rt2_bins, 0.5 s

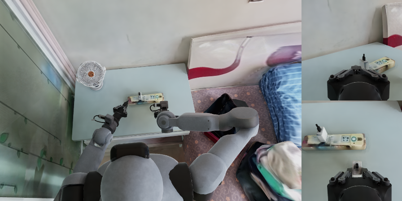R 458 -133 47, 53 1 -85, 1 -100 0, 25. L 528 63 96, 82 -47 -32, -50 -87 0, 0. Camera -45 -48 1268, 43 -2 -90, -9 -100 -2

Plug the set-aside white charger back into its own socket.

0 180 159 146 128 128 128 255 128 128 128 128 128 128 255
